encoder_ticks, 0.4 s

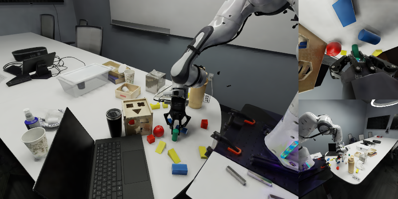R joints -43 55 30 -125 -1 145 -140, 396 56 43, -33 55 -77, -86 -52 0, 29. Camera 120 598 609, 54 -65 -54, -76 -65 2
1558,2678,2386,628,2042,3697,456,29

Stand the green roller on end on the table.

1558,2678,2386,628,2042,3697,456,51
